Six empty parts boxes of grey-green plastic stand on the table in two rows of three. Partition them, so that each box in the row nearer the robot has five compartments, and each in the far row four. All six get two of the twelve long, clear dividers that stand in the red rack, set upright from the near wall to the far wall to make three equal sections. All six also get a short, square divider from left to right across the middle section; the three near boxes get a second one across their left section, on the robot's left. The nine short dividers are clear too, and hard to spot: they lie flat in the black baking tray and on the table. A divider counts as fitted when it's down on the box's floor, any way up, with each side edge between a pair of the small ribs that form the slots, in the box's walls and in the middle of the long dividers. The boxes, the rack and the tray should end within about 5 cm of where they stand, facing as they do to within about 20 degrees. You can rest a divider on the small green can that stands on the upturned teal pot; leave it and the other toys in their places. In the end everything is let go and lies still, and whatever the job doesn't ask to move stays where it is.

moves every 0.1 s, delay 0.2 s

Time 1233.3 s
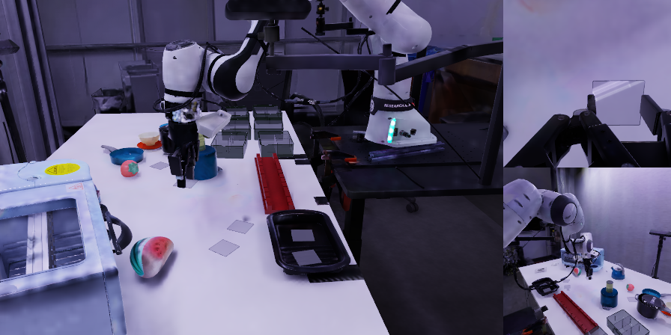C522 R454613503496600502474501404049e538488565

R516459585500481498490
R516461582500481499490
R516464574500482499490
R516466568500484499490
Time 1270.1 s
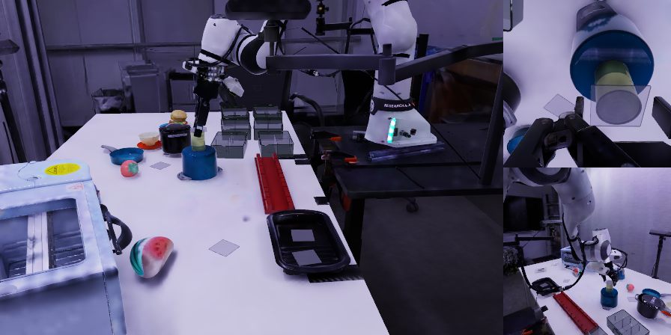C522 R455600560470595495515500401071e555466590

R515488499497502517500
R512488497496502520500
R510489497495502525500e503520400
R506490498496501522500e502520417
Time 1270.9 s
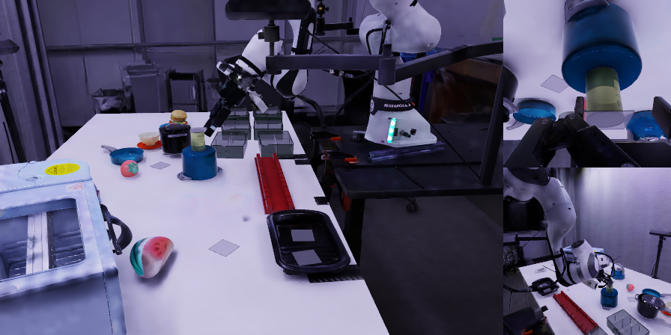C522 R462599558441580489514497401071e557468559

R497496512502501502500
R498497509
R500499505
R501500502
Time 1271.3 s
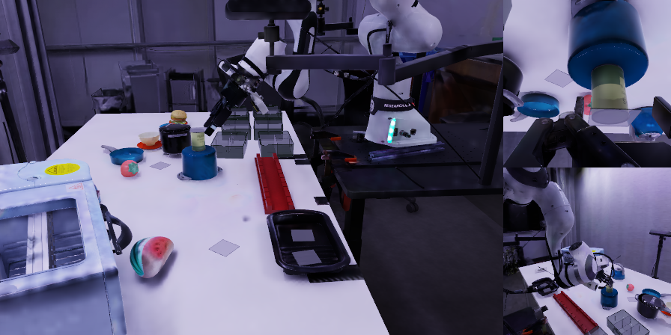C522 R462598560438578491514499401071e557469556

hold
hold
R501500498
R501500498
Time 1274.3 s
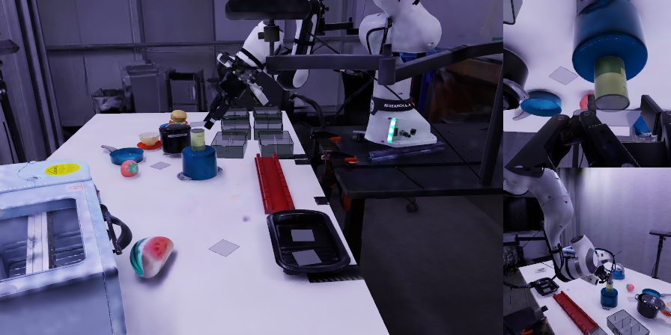C522 R464593561443582491515500401049e562462565

R513495535502503490490e522488561
R511498530502503490490e520492550
R509499523501502491490e517494539
R513501529502502488490e519495537
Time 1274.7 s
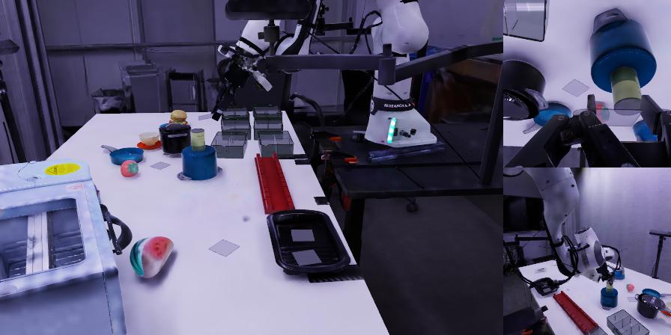C522 R468589569451587492514499401049e569456584

R520502532501501486490e522494533
R533506548502501477490e526494534
R542508561502502469490e524496532
R546509569501502464490e517500531
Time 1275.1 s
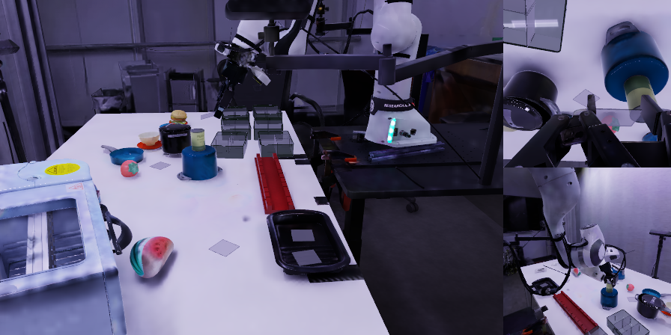C522 R470590576460592494513500401049e573455593

R543506569500503463490
R535503564499504465490
R529504557498504465490
R526507555497505465490
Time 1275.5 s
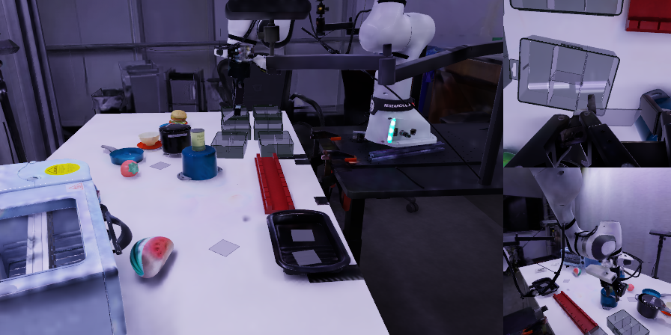C522 R487593597496600500511501401049e578454600

R525511559498505465490
R525516564498506465490
R525520567499506465490
R524522566499506468490
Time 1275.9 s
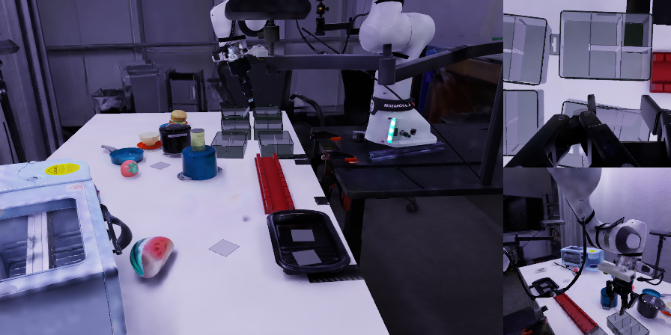C522 R500592614533594501508498400049e574459609

R522523564500505470490
R519525558501505475490e459556532
R516526553502504478490e463553525
R510531542502503482490
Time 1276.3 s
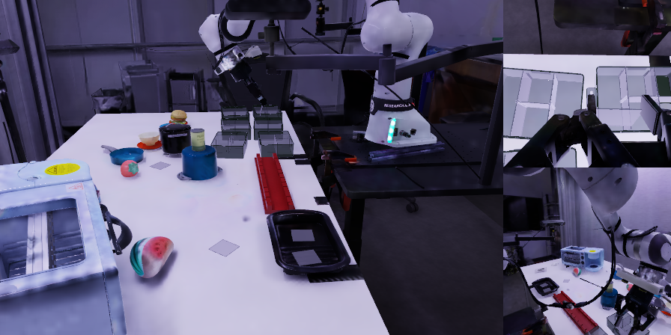C522 R511594632561579497503494400049e565470621

R505535533503502485490
R500536522503502490490
R497535516503501493490
R496527512504501496490
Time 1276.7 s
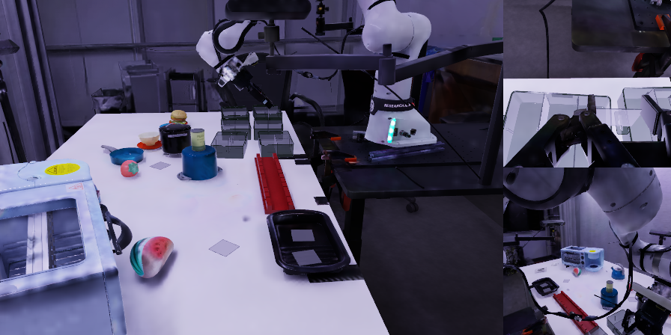C522 R516600642574568495500493400049e558480626

R496519512504501497490
R497513511505501497490
R498510512505501498490
R499510511505501498490
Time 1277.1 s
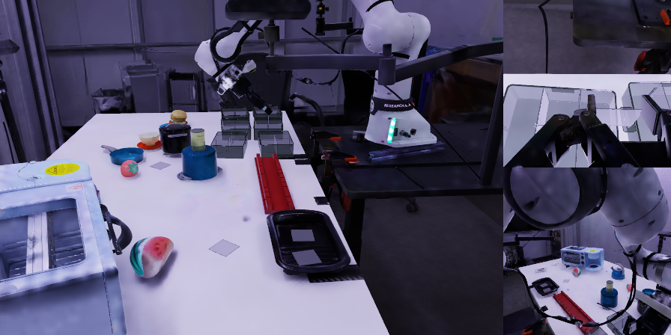C522 R516605643575565494500492400049e555486628

R499511511505501498490
R499511509504502498490
R499509505503502498490
R499506502
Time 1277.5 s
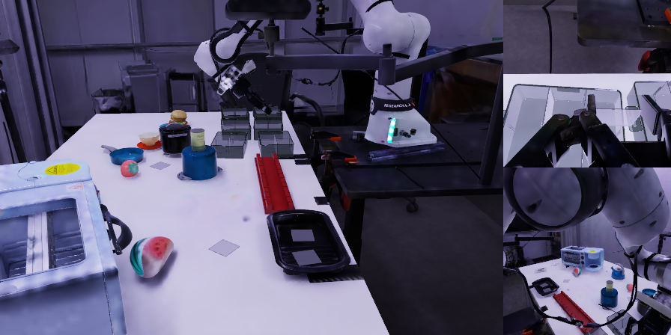C522 R516605645576565496500494400049e554487628

R499502500
hold
R500497500
R500497500
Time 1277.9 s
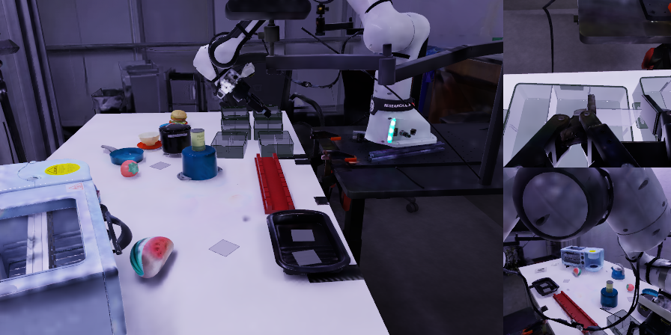C522 R515608646577564496498496400049e553490629

R501498500
R501498499
R502498499
R502498499
R502498499
R502498499
R502498499
R502498499
R502498499
R502498499
R501499499
hold
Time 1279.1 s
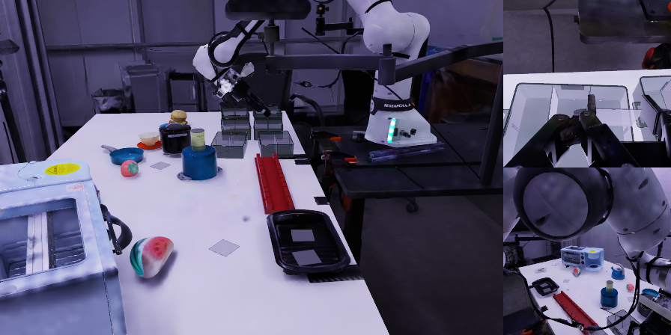C522 R515608646577564496498496400049e553490629

hold
R500500499
R501500499
hold
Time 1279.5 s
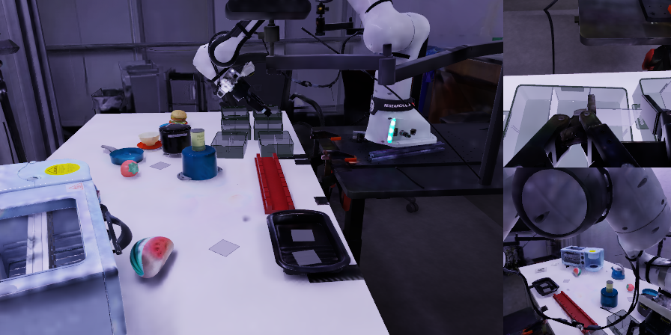C522 R515607646577564497498496400049e553489629

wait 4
R499501499
R498501499
R498501498
R498501498
R498501499
R499501499
hold
hold
hold
R499504500
R498507500
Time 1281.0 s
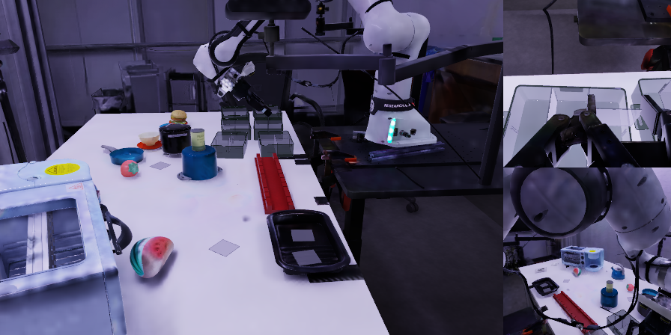C522 R515607645577564496498496400049e553489629

R498507500
R499507500
R499507500
R500507501
R501508502
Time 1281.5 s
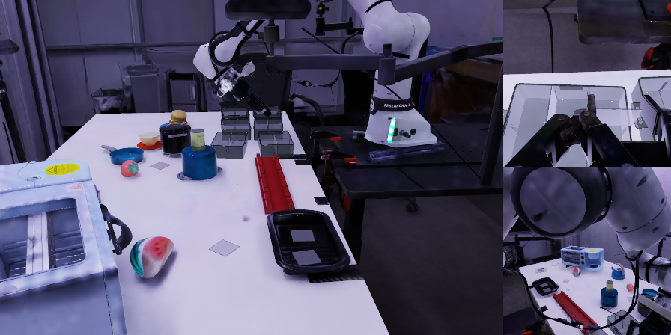C522 R515607645576564496498496400049e553489629

R501508503
R501508503
R500507503
R500507502
R500507502
R499506502
R499505503
R498503504
R498502503
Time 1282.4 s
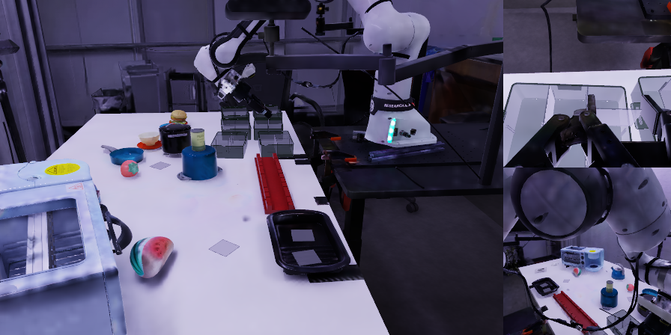C522 R516609645577564495498495400049e553489629

R498502503
R498502502
R498501502
R498501502
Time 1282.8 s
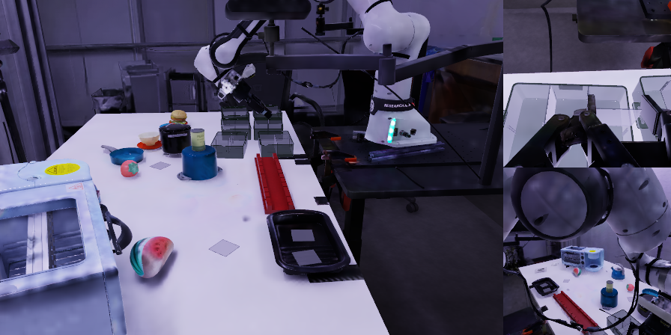C522 R516609645576564495497495400049e553490629

R498501503
R498501503
R498501503
R498501503
R498501503
R498501503
R499501503
R499501502
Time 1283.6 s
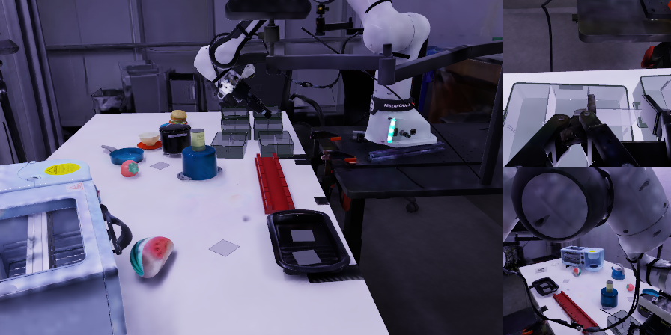C522 R516609646577564495497495400049e553490629

R499501502
R499501502
R500499502
R501497502
R500495502
R500493502
R500492502
R501490501
R500489500
R499488499500500500490
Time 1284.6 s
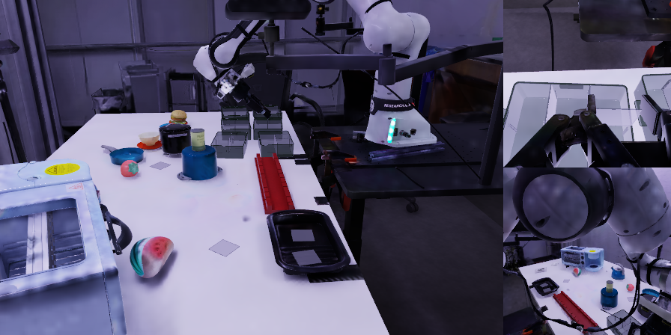C522 R515609646576564496498496400049e553490629

R501491498
R502494497
R503494496
R503494496
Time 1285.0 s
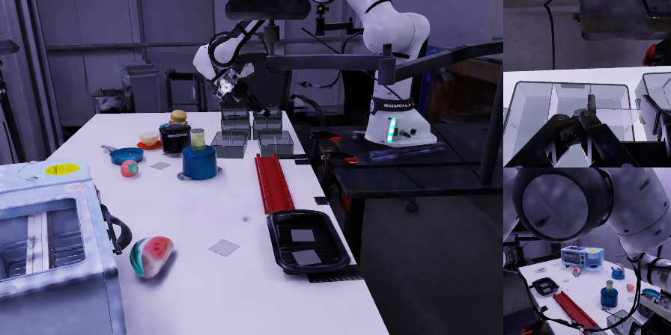C522 R514609647576565496498496400049e553490629

R503494496
R503494497
R503494497
R503494497
R503494497
R503494497
R503494497
R503494497
R502495498
R502496498
R501498498
hold
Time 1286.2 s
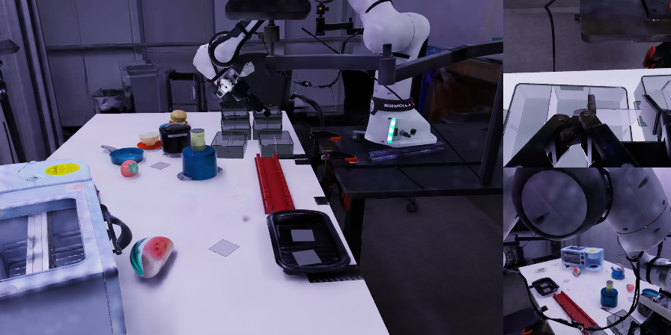C522 R515608646576565496498496400049e553489629

hold
hold
hold
hold
